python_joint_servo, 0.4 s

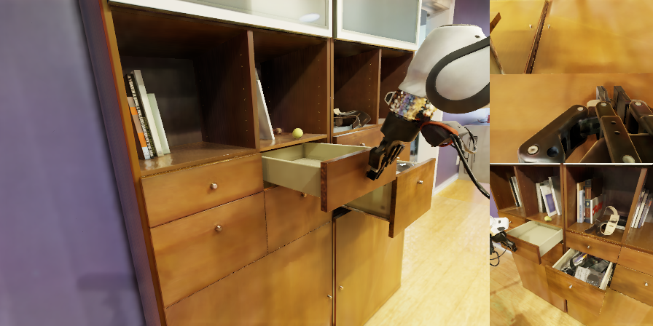R joints 9 -38 -1 -166 0 152 -3, 410 61 278, 40 8 -91, -19 98 0, 14. Camera -10 614 474, 90 -39 -22, -41 -91 -8
arm.servo_j([0.156, -0.663, -0.018, -2.894, 0.006, 2.660, -0.047])
arm.gripper.move(0.014)

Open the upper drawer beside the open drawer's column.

arm.servo_j([0.143, -0.684, -0.004, -2.865, 0.012, 2.606, -0.022])
arm.gripper.move(0.056)
